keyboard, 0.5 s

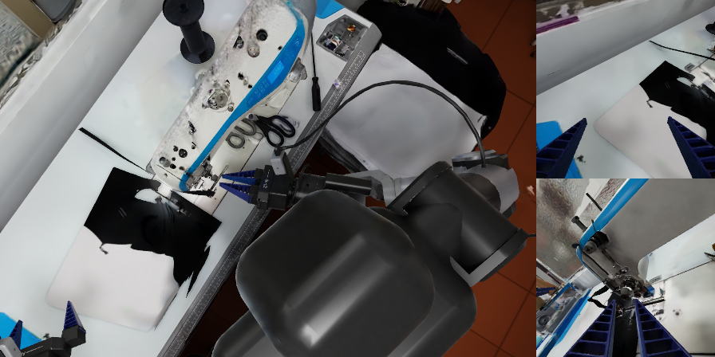R -97 990 149, -98 0 20, 16 63 76, 26. L -444 912 -133, -26 58 77, 93 -5 36, 103. Camera 1114, 0 99 15, 100 0 0

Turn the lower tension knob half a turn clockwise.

R> a7 f1 w1
